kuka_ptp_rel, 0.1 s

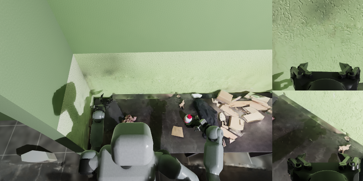R joints 64 -38 -85 108 21 -28 -64, 361 -508 275, 61 27 -74, 59 -78 20, 89. L joints 54 -80 -30 -97 -5 30 8, 653 219 219, 95 -13 -28, -14 -99 -1, 89. Camera -87 -47 1479, 53 -1 -85, -2 -100 1

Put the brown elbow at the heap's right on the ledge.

R: PTP_REL {A1 -2.75, A2 5.72, A3 -0.05, A4 -1.32, A5 2.57, A6 0.16, A7 2.11}
